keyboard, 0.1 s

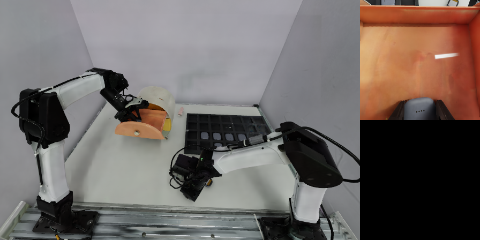R 53 647 295, -14 98 10, -56 0 -83, 43. L -187 480 537, 56 82 -10, -13 -3 -99, 40. Camera 672, 1 66 75, 100 -2 0

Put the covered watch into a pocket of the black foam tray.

R> d10 r8 w5 e2 l1 x6 L> d1 r11 q2 l1 x4
